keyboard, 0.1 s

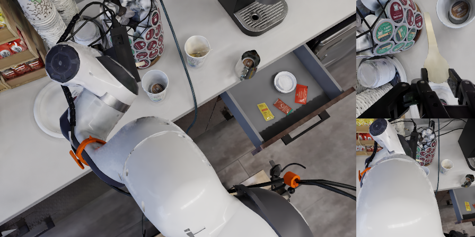R -193 831 368, 4 93 37, 25 35 -91, 33. Camera 1086, 0 96 26, 100 0 0

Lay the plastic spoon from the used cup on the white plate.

> a11 f5 s6 i1 q3 l2 x2
